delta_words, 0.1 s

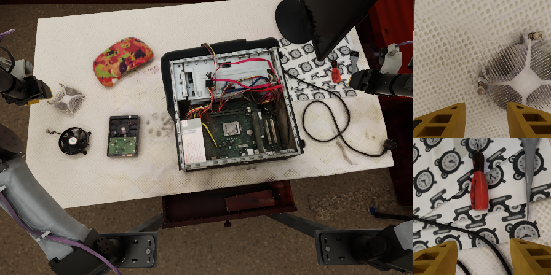R 499 609 340, -13 83 54, 98 20 -8, 39. L -541 630 291, -5 99 14, 93 0 37, 30. Camera 706, 0 97 24, 100 0 0

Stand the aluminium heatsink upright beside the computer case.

R right 0 open 1 L left 3 down 15 near 2 tipaway 0 close 1
